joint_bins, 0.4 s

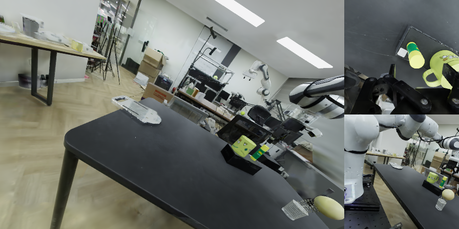R joints 20 63 -52 -57 48 103 -62, 778 -79 215, 2 1 -100, -63 77 -1, 82. Camera 120 479 306, 93 2 -36, 20 -85 48

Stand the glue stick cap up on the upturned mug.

129 134 130 124 131 136 126 180
